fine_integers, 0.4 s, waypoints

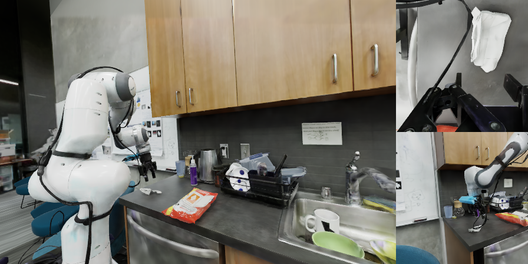R 451 295 232, 4 -21 -98, 98 20 0, 65. Camera -175 -526 524, 82 57 -2, 57 -82 -6
45112,29474,23209,18813,22991,-2072,6478

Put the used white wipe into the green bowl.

46259,30601,15672,19404,21981,-2651,8878
